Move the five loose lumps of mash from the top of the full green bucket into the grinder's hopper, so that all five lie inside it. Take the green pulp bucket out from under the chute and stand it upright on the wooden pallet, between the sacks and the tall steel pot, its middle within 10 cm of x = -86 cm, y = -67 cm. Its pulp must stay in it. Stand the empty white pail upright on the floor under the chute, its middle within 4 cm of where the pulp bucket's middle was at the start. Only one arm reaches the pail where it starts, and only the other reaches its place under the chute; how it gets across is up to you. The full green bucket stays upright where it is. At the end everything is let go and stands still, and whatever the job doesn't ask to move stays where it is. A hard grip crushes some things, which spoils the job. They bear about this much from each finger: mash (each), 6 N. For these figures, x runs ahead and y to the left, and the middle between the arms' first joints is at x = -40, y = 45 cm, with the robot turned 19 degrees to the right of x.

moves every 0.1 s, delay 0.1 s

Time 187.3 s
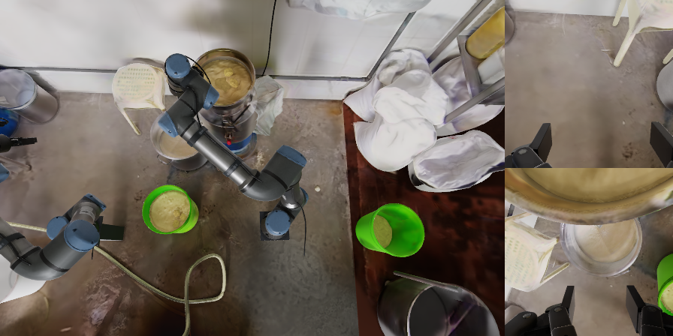C573 R417756401475595517547527416049 L251770364497588547600501505088

R414613431489485497500
R418632405487483496500
R429620412488484496500
R450618401488485495500
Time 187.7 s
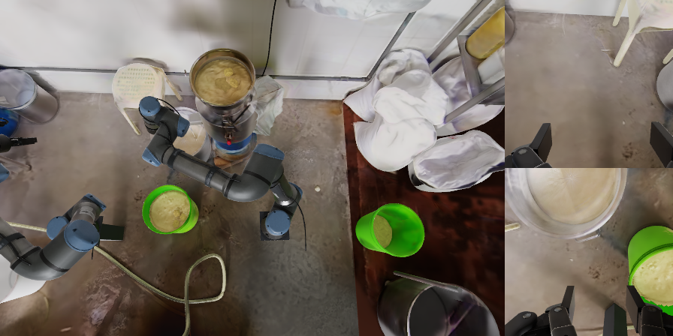C573 R380808367479598494567510426049 L251770364497588547600501505088

R466628382487483494500
R473614393489486495500
R495602397490487495500
R512600394490487494500
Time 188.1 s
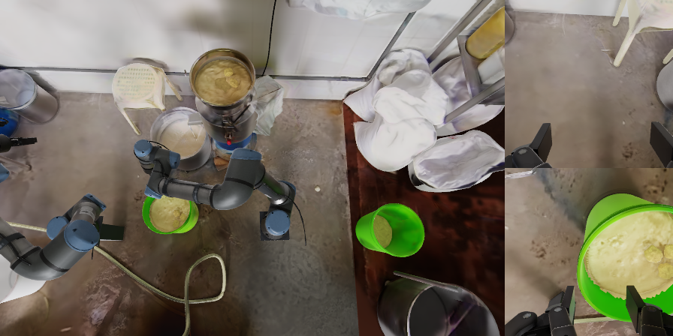C573 R372841336485597480578499437049 L251770364497588547600501505088

R514589405491487493500
R524572420492490494500
R530563428493491495500
R540572417492489493500
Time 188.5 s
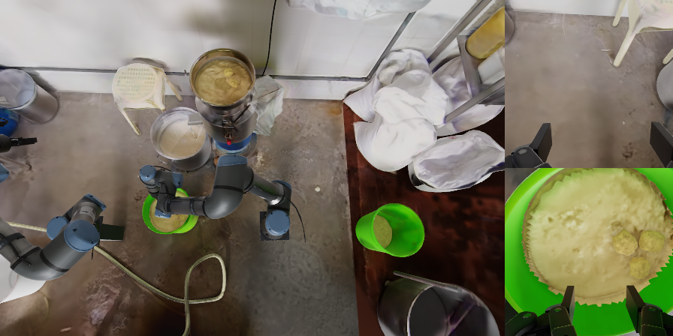C573 R380875298498594467586485451049 L251770364497588547600501505088

R528542451496493496500
R513519479498497498500
R504506495
hold
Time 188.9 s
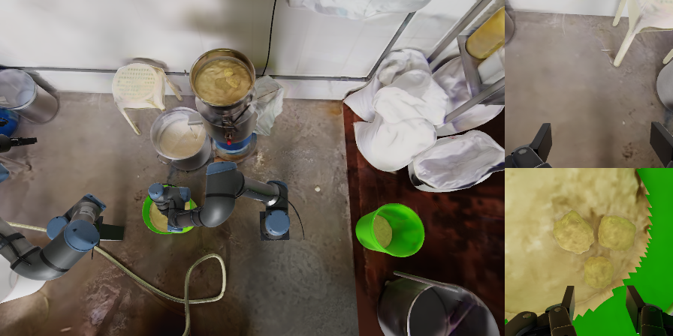C573 R386886286503593464588481457049 L251770364497588547600501505088

hold
hold
R500506498
R501512495
R501516493
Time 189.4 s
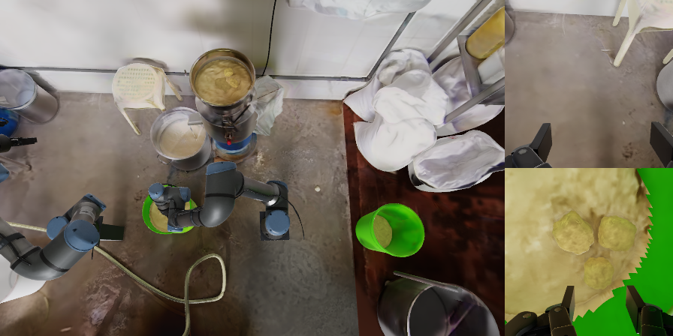C573 R386887286503593463588480457049 L251770364497588547600501505088

R502516493
R501516493
R501516493
R501516493
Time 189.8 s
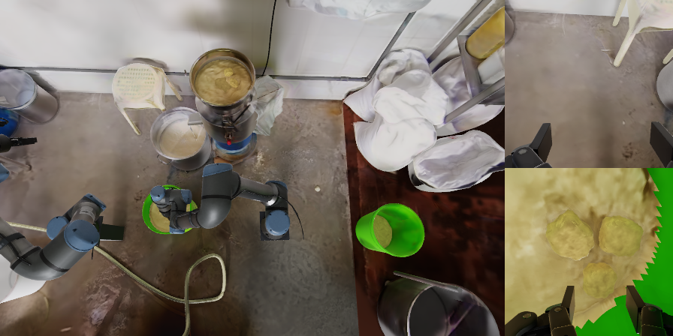C573 R387893283503593463588481457049 L251770364497588547600501505088

R502516493
R502514494
R501512495
R500506497500500499482
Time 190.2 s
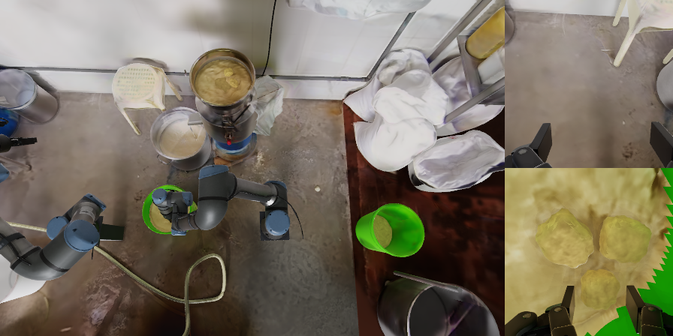C573 R387898281503593463588481457049 L251770364497588547600501505088

R500503498500500499482
R500500499500500500483
hold
hold
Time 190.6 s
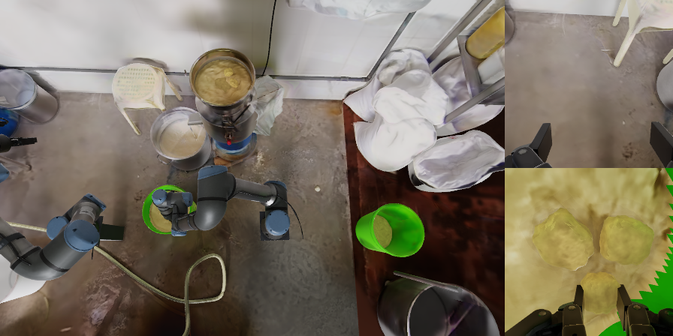C573 R387898281503593463588480457031 L251770364497588547600501505088

hold
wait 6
R500492503
R500484505
R499463514
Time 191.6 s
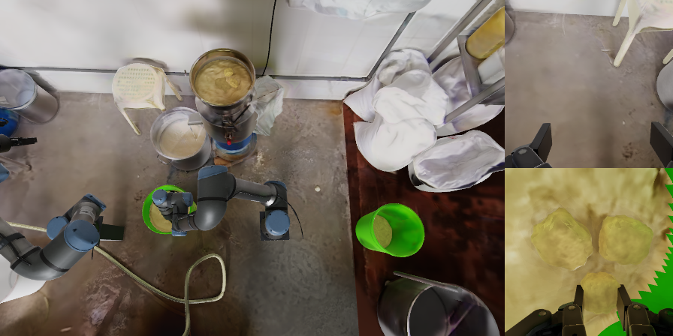C573 R388896281503593463588480457031 L251770364497588547600501505088

R497448521
R499438529501500501500
R503440530502500501500
R511444535505500502500
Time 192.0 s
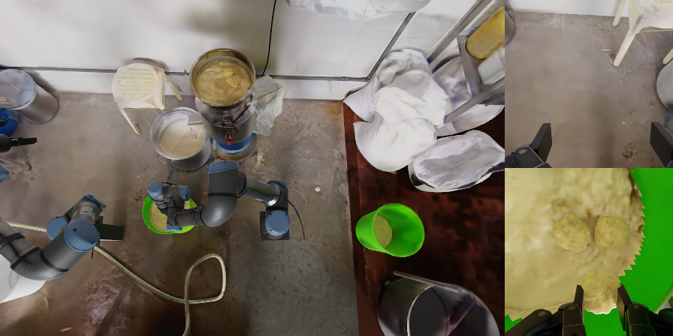C573 R387880288503593464588480457031 L251770364497588547600501505088

R516446538506501502500
R520449540508501502500
R521450540507501502500
R521450540508500502500
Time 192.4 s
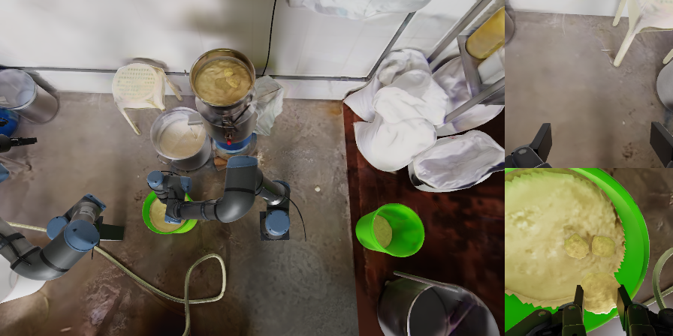C573 R394859303501596472588486455031 L251770364497588547600501505088

R521450540507500503500
R521450540508501503500
R520449540507501503500
R520449540507501502500
